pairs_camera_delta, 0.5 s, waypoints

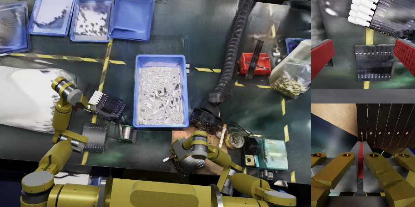R 86 293 1207, -29 46 84, 46 84 -30, 0. L -383 38 1187, -2 33 94, 99 10 -2, 83. Camera 1268, 2 -34 -94

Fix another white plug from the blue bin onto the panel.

R: position x=+1 y=-18 z=-26 rotation rx=-0.2 ry=+1.6 rz=+3.4 grip=+13 | L: position x=+0 y=+0 z=+0
